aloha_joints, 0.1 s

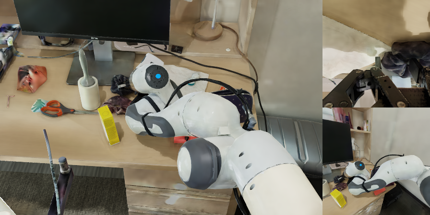R joints 7 91 14 -35 -32 173 17, 899 233 26, 71 19 -67, -25 97 0, 47. Camera -137 266 936, 70 -10 -71, -14 -99 0
[0.127, 1.585, 0.249, -0.612, -0.557, 3.012, 0.294, 0.53]

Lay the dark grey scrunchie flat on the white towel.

[0.115, 1.399, 0.209, -0.856, -0.580, 2.898, 0.402, 0.53]
